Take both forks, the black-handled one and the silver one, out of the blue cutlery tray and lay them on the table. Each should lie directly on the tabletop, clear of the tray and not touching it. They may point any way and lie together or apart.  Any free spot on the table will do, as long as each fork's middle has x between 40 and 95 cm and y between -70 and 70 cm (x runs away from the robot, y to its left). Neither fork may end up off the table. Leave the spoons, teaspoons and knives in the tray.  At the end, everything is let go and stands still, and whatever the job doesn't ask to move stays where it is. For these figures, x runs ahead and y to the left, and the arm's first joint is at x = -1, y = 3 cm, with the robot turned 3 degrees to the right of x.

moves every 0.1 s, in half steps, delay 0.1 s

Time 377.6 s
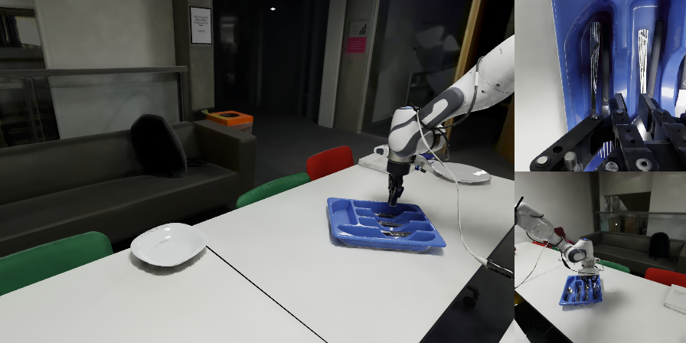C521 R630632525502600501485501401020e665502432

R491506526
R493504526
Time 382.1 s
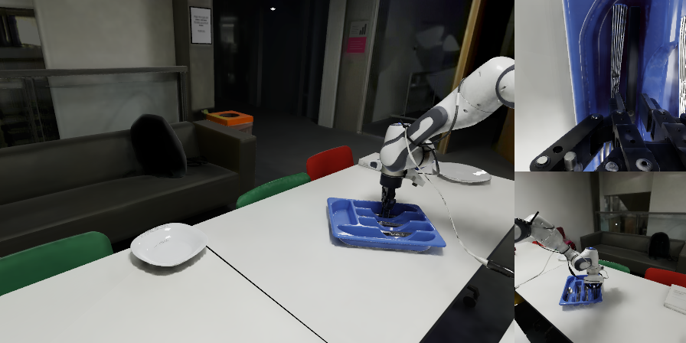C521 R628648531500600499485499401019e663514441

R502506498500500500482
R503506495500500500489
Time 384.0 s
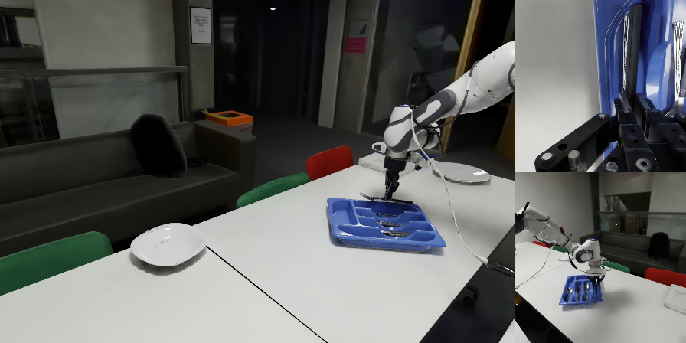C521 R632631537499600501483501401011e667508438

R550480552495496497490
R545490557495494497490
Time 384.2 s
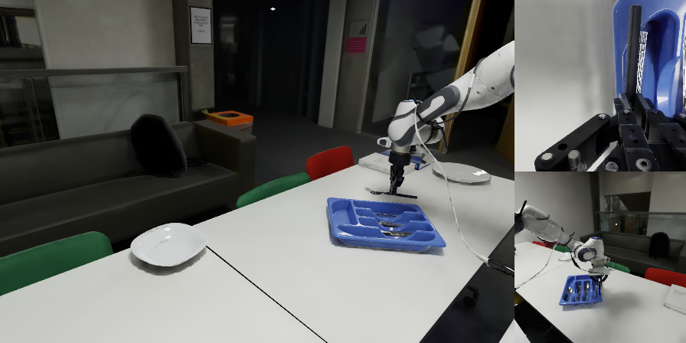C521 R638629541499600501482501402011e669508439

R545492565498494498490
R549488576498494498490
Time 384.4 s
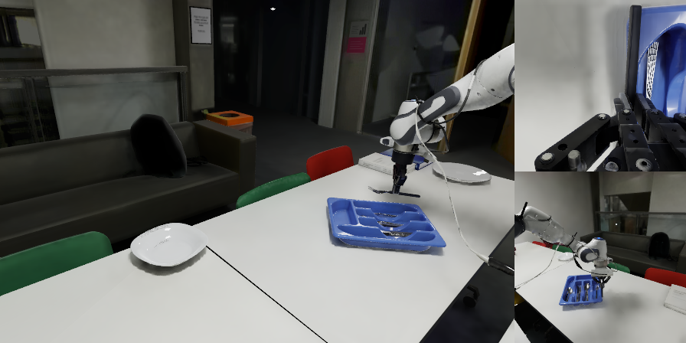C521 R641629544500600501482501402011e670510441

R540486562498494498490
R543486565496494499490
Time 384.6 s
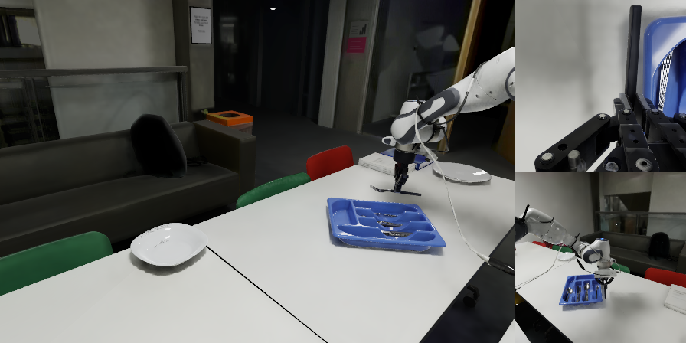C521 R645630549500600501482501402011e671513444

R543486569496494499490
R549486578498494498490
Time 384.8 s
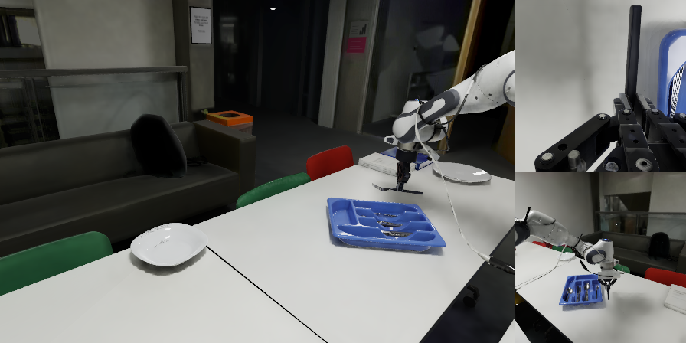C521 R648630553500600501483501402011e673516446

R536486562
R533508559
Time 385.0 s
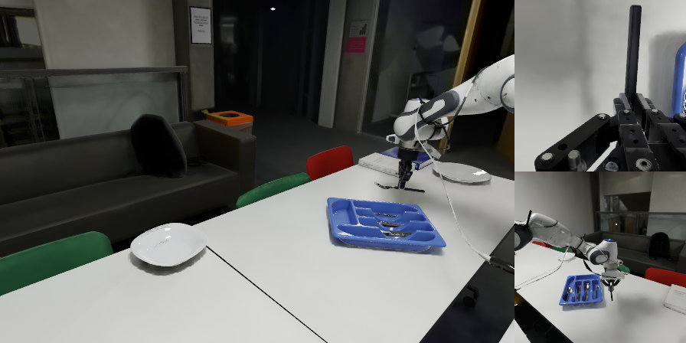C521 R652630558500600501483501402011e674520448

R529528556498494498490
R529540556496494499490
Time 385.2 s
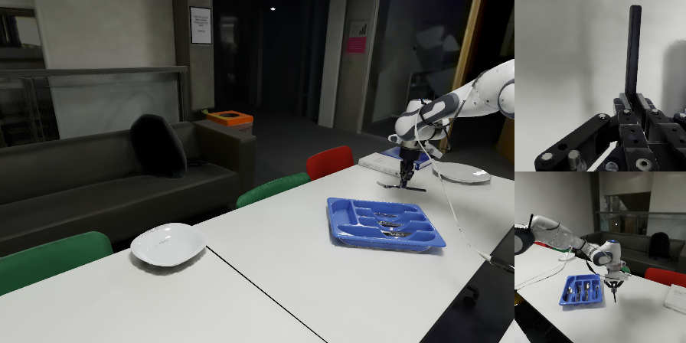C521 R655632562500600501482501402011e675523451

R521530545498494498490
R510530533
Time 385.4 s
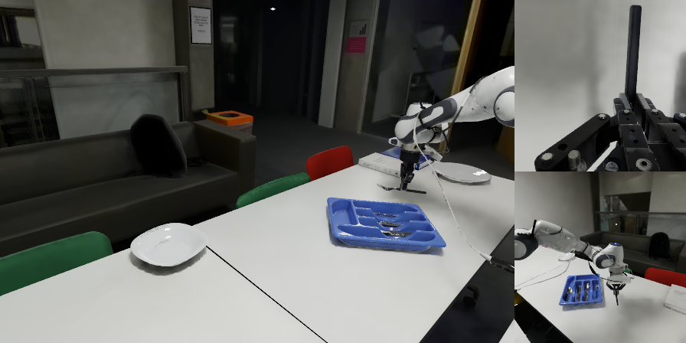C521 R658636565500600500483500402011e676529453

R500526520
R495522515
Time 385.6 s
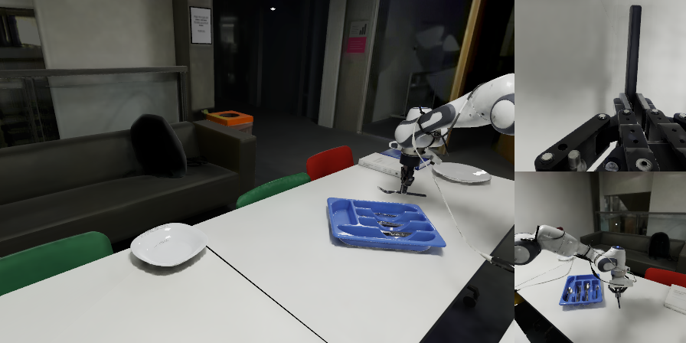C521 R659640566500600500482500402011e677533455

R494518513
R494512513
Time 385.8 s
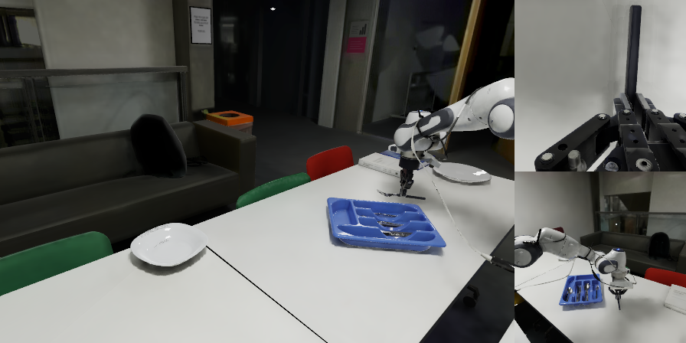C521 R659644567500600500482500402011e677536455

R494504513
R494500513
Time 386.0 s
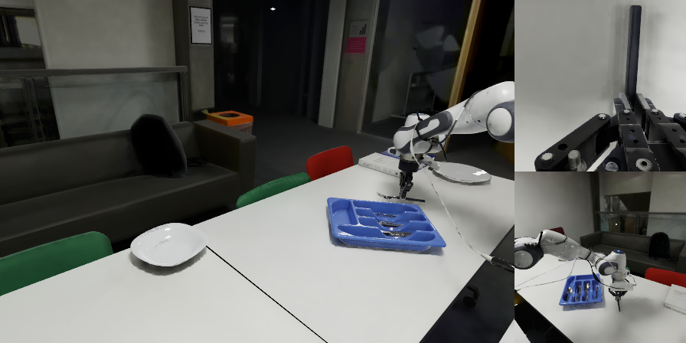C521 R660646566500600499482499402011e677538456

R492498514
R492498514
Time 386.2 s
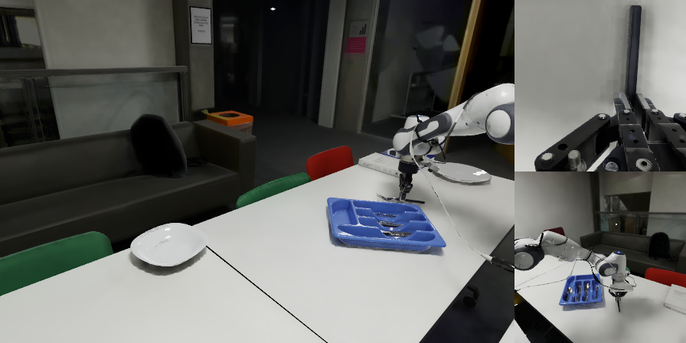C521 R660648566500600499483499402011e677539456

R492500514
R494502513
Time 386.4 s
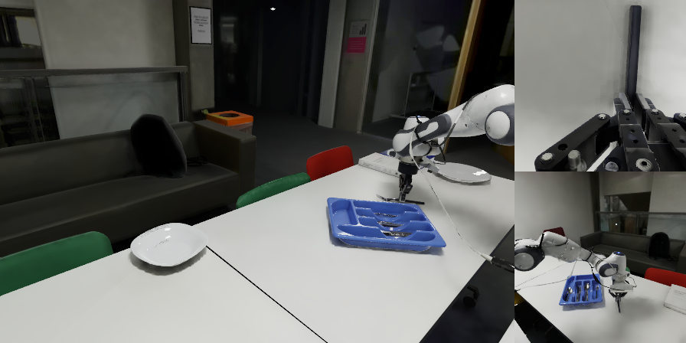C521 R660648567500600499483499402011e677540456

R494502511
R494502511
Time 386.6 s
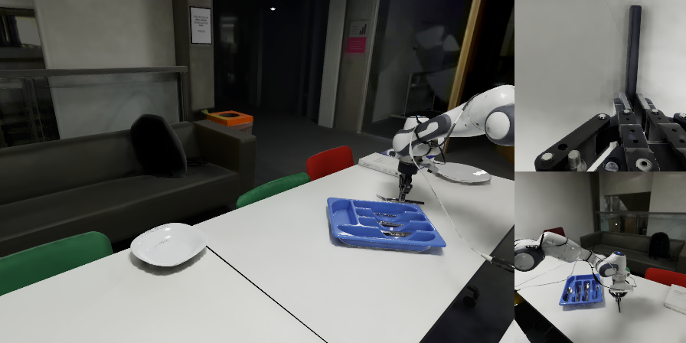C521 R659648567500600499483499402011e677540456

R494502509
R494502509
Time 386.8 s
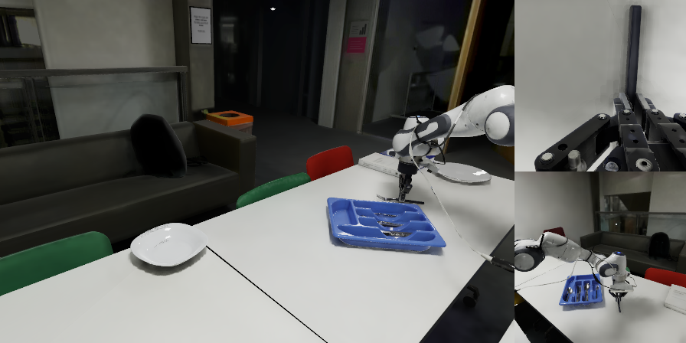C521 R659648567500600499483499402011e677540456

R495502507
R495502507
R495502507
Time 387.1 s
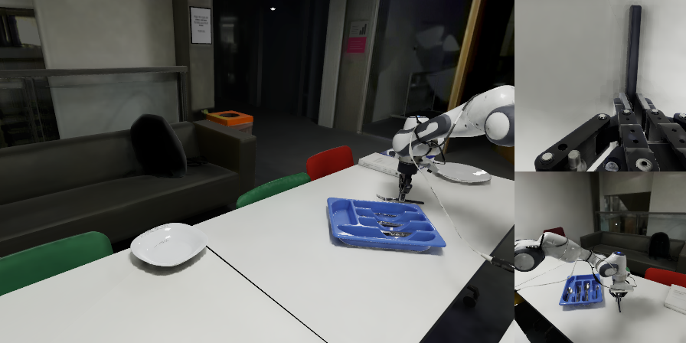C521 R659648567500600499483499401011e677540456

R495502507
R495502505
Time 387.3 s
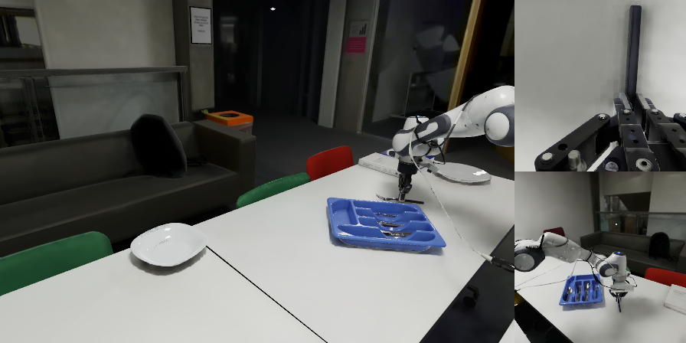C521 R659648568500600500483500401011e677540457

R494502503
R496500501500498500514
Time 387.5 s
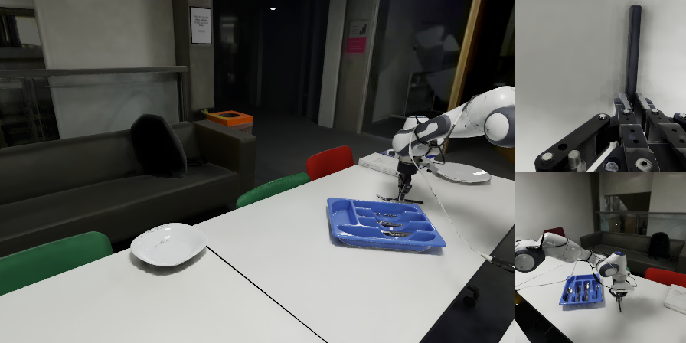C521 R659648568500600500484500401011e677541457

R496500501498498498507
R496496501498498498507
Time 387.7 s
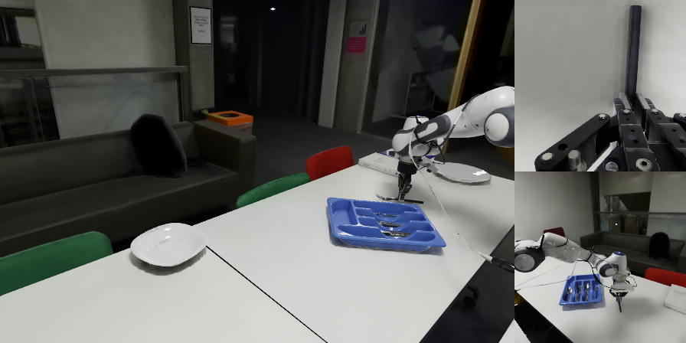C521 R659649568500600500484500401015e677541457

R496488503
R496460503
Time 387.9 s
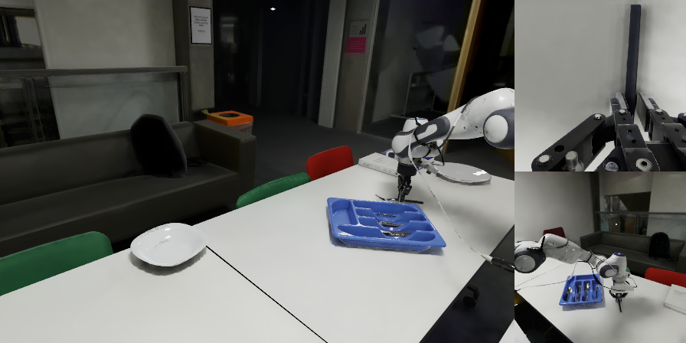C521 R659650568500600500484500401017e676542457

R498440498
R486408482
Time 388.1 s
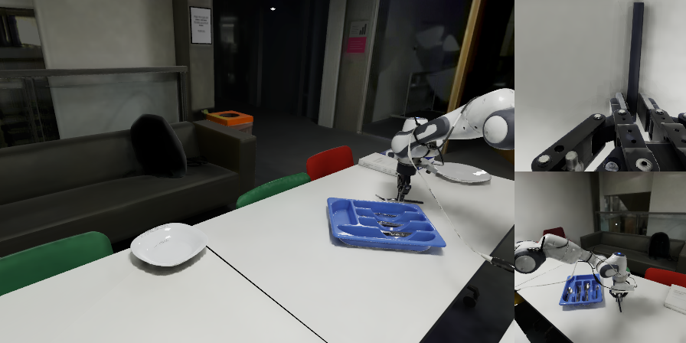C521 R659649569500600500484500401017e676542457

R475382464
R460392438496500499500
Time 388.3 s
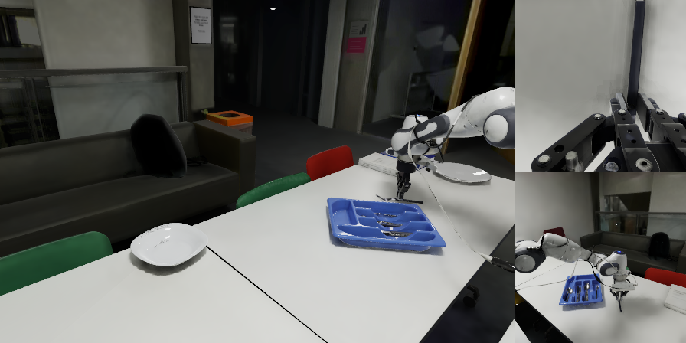C521 R658646570500600501485501401017e676540456

R449412414
R446438398493504497500
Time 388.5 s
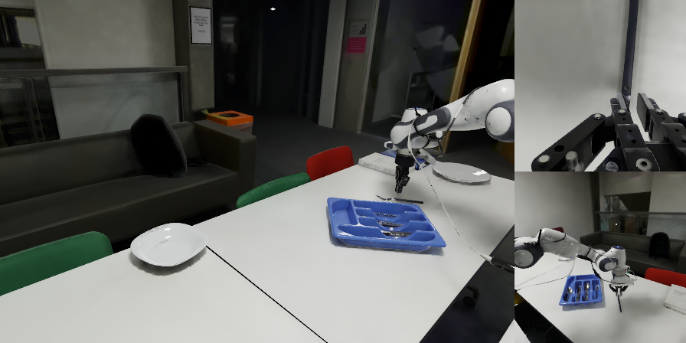C521 R654639568500600502486502401017e675535455

R445460392496504499500
R445472392498506498500
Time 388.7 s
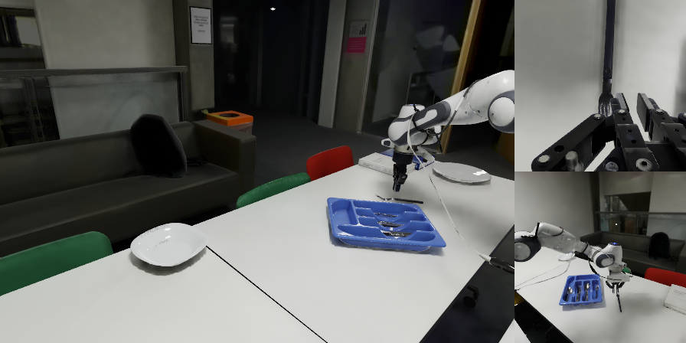C521 R649636563500600501486500401017e673529452

R450478393
R452478393
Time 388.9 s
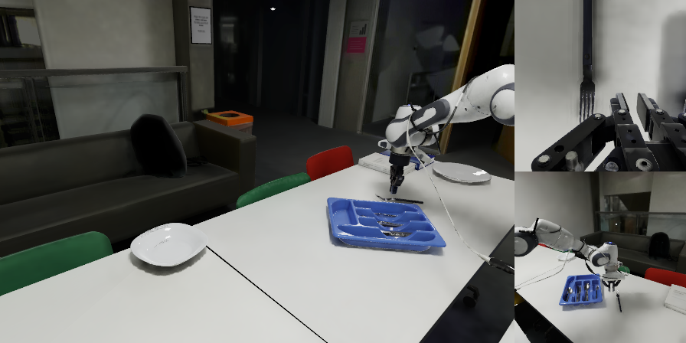C521 R644637558500600500486500401017e671525450

R455476399
R462474407
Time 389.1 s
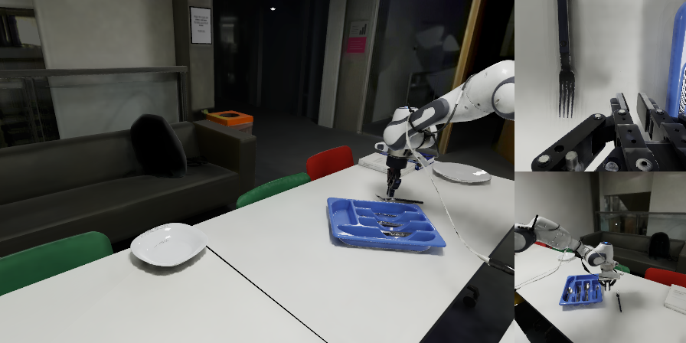C521 R639637552499600500485500401017e669521448

R478472427
R486472437
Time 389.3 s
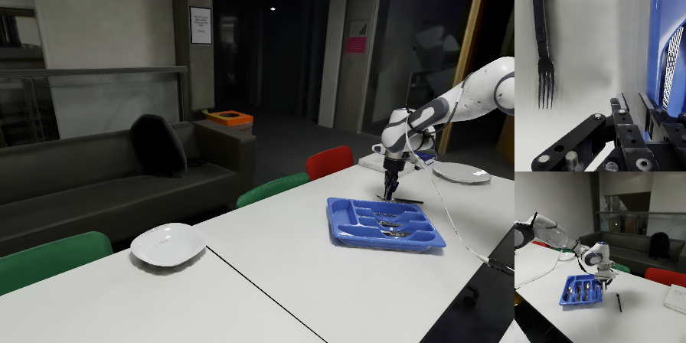C521 R635638547499600499485499401017e667518446

R492472445
R491472451
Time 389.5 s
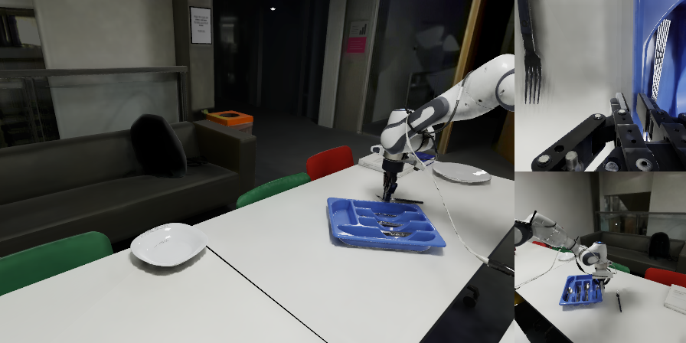C521 R633638544499600499485499401017e667516444

R492474455
R494472458
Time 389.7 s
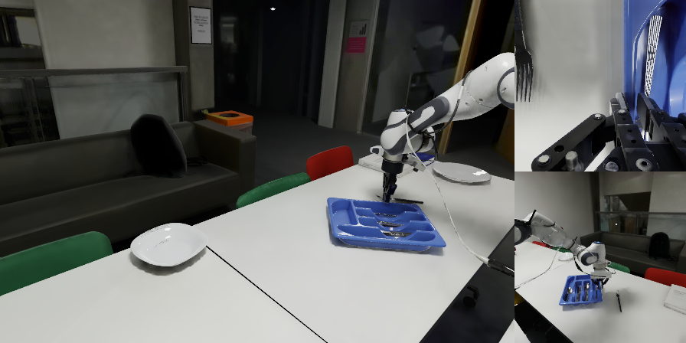C521 R631638541499600499485499401017e666515443

R500472465
R500472467
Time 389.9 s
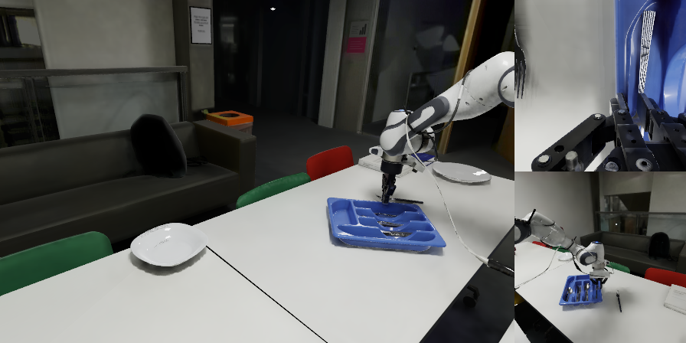C521 R630638540499600499485499401017e666514442

R500472467
R498474468
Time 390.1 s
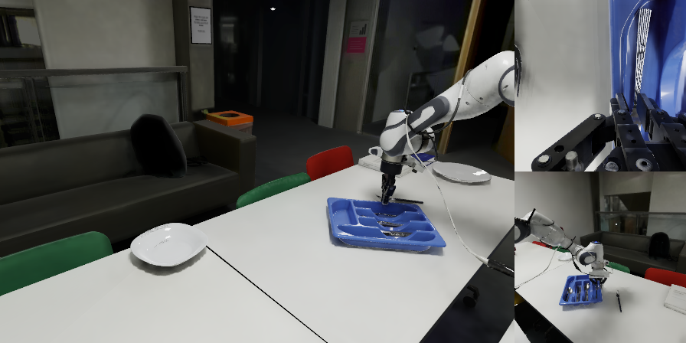C521 R629638539499600499485499401017e665514442

R498474468
R503474471
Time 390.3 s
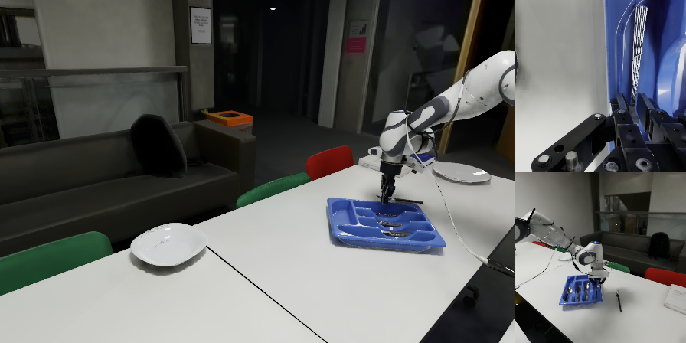C521 R629638538499600499485499401017e665513442

R506472477
R508472480
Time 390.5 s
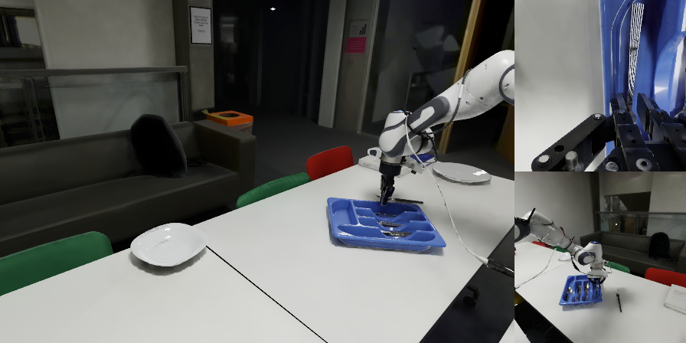C521 R628638537499600499485499401017e665513441

R511472482
R511472482
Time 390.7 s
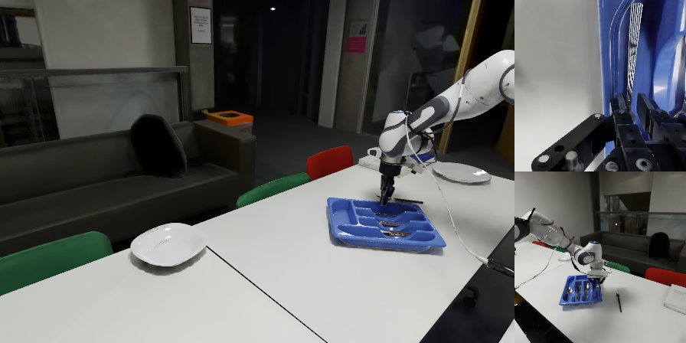C521 R628638537499600499485499401017e665513441

R511472482
R509474482
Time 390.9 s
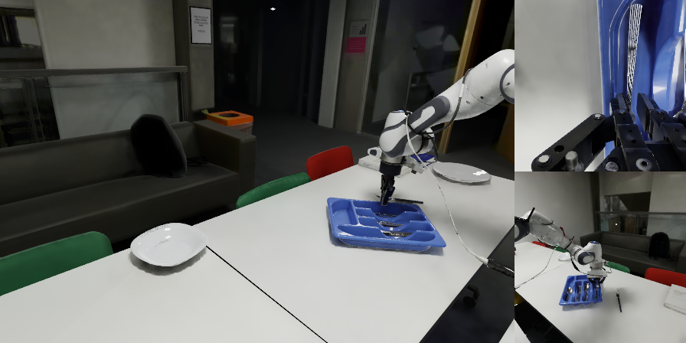C521 R628638536500600499484499401017e665512441

R506480487
R504490489
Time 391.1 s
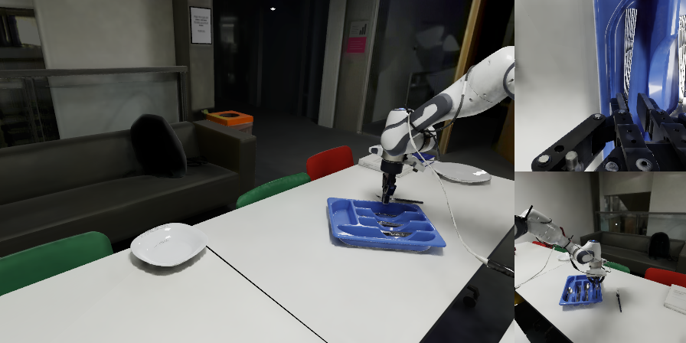C521 R629635535500600500484500401017e665510439

R501500496
R500506500
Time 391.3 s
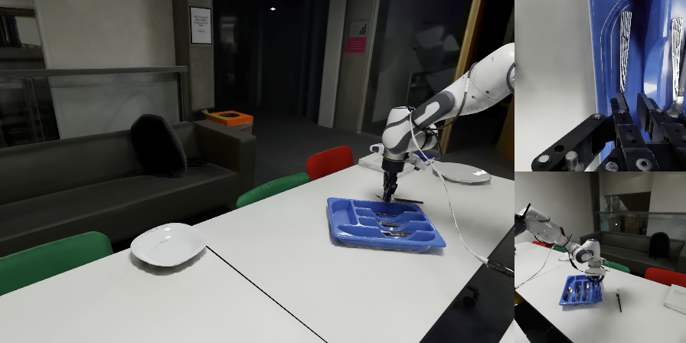C521 R629634534500600500483500401017e666509438

R499508504
R497506507
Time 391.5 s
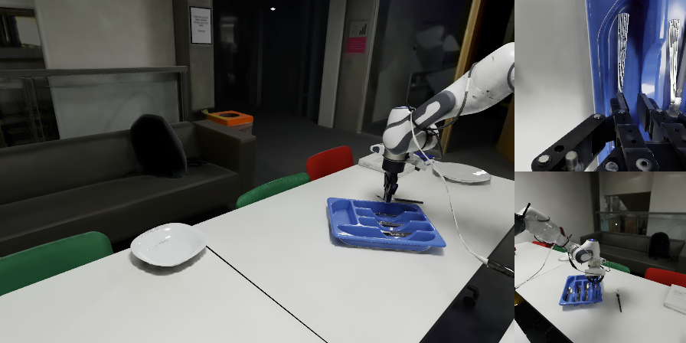C521 R629634534501600500483500401017e666508438

R497504507
R497504507
R497504507
R497504507
R497504507
R497504507
R499502506
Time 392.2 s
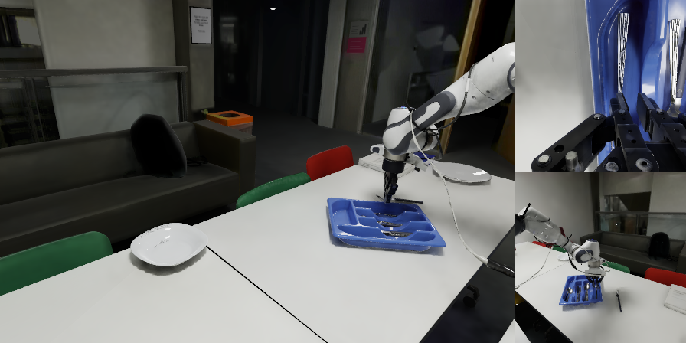C521 R629634534500600500483500401017e666509438

R499502504
hold
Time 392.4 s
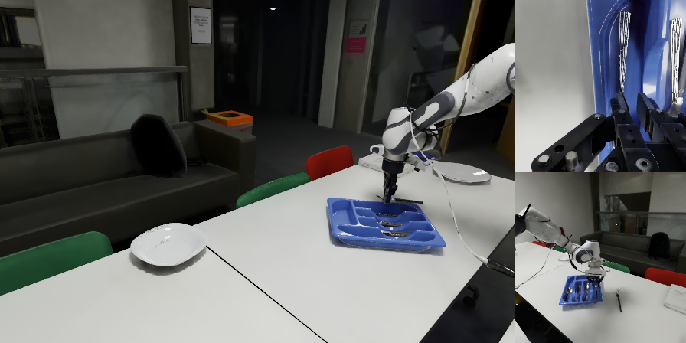C521 R629635534500600500483500401017e666509439

hold
hold
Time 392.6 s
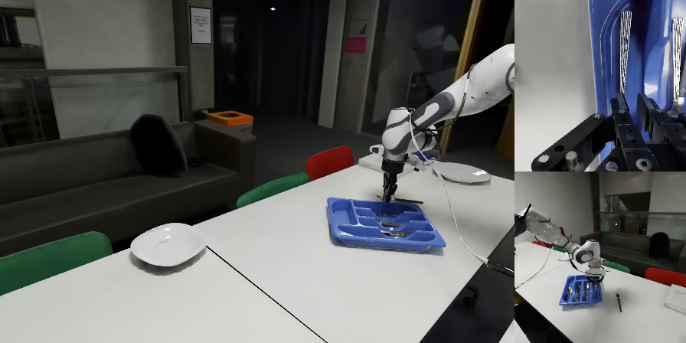C521 R629635535500600500483500401017e666509439

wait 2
R498514500
R494528503
R493546503
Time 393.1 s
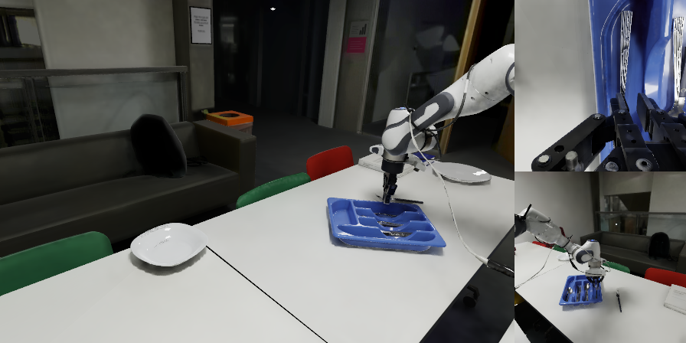C521 R629635535500600500483500401017e666510439

R493554505
R495554505
